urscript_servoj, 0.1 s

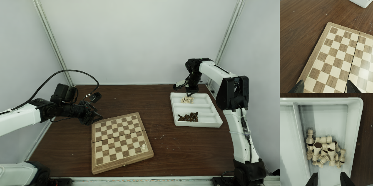R joints 10 139 134 -74 1 -76, 507 -317 97, 19 0 -98, 98 -8 19, 34. L joints -23 65 44 -25 22 20, 268 216 162, 44 -60 -67, -80 -61 1, 60. Camera -177 6 656, 78 0 -63, -1 -100 -1
servoj([0.1703, 2.4177, 2.3356, -1.2948, 0.0240, -1.3222]) # right
rq_move(161) # right
servoj([-0.4072, 1.1369, 0.7661, -0.4354, 0.3766, 0.3557]) # left
rq_move(92) # left

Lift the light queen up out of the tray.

servoj([0.1581, 2.4393, 2.3726, -1.3064, -0.0015, -1.4022]) # right
rq_move(160) # right
